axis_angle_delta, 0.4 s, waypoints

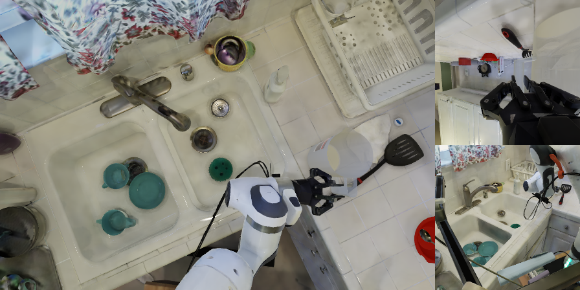R 539 -265 151, 14 -95 -27, 99 14 0, 28. Camera 529 94 1027, 11 2 -99, 13 -99 0

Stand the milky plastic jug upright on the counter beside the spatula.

position: 0.3 -0.2 -1.9; rotation: -0.65 0.11 -0.75 0.5; gripper: 0.0
